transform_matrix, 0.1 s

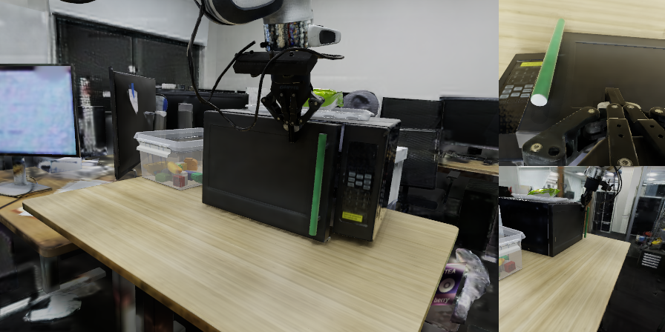R 694 -277 224, 28 2 -96, -9 100 -1, 0. Camera 105 -600 311, 79 57 -23, 60 -80 5
matrix: -0.955 -0.088 0.283 0.694 -0.087 0.996 0.017 -0.277 -0.283 -0.008 -0.959 0.224; gripper: 0.000

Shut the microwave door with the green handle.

matrix: -0.941 -0.151 0.303 0.726 -0.143 0.989 0.047 -0.287 -0.307 0.001 -0.952 0.220
